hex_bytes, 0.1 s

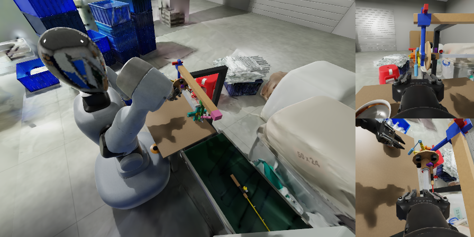R 5 635 731, 32 75 58, 76 -57 31, 21. L -118 719 937, 92 17 35, 36 -1 -93, 33. Camera 1304, 0 76 65, 100 0 0

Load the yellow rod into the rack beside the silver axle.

800800800800800800C928038007E6800800800AA8
